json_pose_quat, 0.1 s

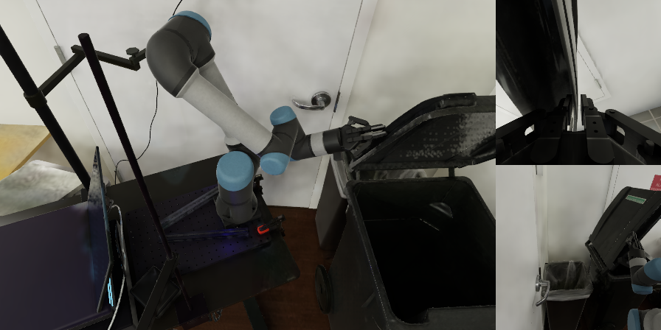R 396 -136 384, 70 -51 50, 29 84 45, 12. Camera -208 -623 1014, 25 61 -75, 93 -38 0
{"arm": {"position": [0.396, -0.136, 0.384], "rotation": [0.865, 0.278, 0.416, -0.035], "gripper": 0.012}}

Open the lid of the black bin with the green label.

{"arm": {"position": [0.399, -0.125, 0.387], "rotation": [0.865, 0.261, 0.425, -0.046]}}
